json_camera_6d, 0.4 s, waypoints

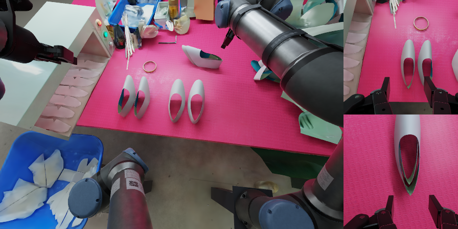R 267 -359 758, -13 31 94, 43 -84 34, 48. L -318 -162 454, 11 -8 99, 99 8 -11, 48. Camera 764, -6 -39 -92
{"right": {"position": [0.267, -0.359, 0.758], "rotation": [-0.895, -0.446, 0.018, 0.425, -0.841, 0.335], "gripper": 0.048}, "left": {"position": [-0.318, -0.162, 0.454], "rotation": [0.065, -0.994, -0.093, 0.991, 0.075, -0.107], "gripper": 0.048}}

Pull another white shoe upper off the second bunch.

{"right": {"position": [0.272, -0.367, 0.762], "rotation": [-0.908, -0.419, -0.005, 0.393, -0.855, 0.339], "gripper": 0.048}, "left": {"position": [-0.318, -0.162, 0.454], "rotation": [0.063, -0.994, -0.091, 0.991, 0.073, -0.108], "gripper": 0.048}}
